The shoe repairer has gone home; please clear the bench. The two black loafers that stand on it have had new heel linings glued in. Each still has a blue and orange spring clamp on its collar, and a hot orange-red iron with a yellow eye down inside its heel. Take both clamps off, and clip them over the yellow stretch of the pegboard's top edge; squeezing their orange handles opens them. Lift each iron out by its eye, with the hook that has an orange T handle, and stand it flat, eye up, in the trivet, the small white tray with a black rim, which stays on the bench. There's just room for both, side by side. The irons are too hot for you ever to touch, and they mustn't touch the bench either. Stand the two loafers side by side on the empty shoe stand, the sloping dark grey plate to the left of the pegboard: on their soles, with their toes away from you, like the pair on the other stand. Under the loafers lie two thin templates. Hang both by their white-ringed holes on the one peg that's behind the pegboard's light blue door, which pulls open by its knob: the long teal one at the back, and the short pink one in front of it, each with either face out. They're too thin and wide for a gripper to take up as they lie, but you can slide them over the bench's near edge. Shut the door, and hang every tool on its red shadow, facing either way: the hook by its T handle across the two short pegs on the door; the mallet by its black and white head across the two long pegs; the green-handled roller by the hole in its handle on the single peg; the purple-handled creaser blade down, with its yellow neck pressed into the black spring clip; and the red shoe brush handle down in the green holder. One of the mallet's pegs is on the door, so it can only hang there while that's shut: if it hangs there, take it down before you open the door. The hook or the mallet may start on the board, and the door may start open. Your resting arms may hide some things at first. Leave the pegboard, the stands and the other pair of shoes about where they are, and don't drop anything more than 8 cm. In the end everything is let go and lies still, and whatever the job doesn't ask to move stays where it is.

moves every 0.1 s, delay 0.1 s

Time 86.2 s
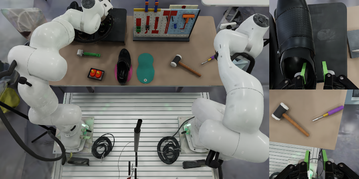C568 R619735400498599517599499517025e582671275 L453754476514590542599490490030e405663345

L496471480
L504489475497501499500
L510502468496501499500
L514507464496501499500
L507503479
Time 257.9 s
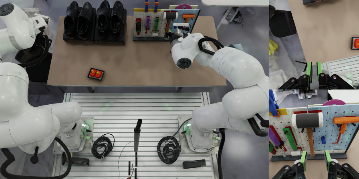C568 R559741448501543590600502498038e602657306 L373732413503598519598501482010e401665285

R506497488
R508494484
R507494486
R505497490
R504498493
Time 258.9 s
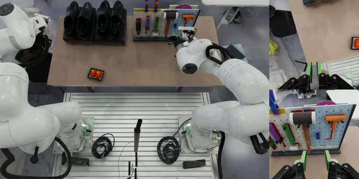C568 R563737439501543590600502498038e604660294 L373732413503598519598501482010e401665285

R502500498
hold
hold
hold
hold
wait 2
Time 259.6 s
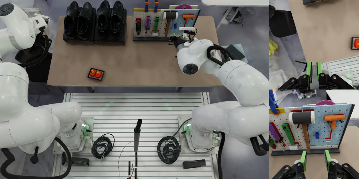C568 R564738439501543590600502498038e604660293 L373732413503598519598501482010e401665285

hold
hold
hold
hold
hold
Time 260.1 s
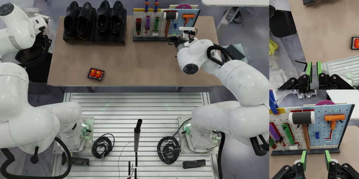C568 R564737439501543590600502498038e604660293 L373732413503598519598501482010e401665285

hold
hold
hold
hold
hold
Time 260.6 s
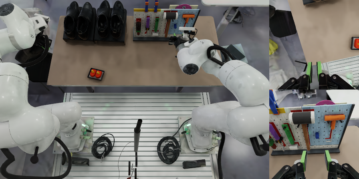C568 R564737439501543590600502498038e604660293 L373732413503598519598501482010e401665285

done
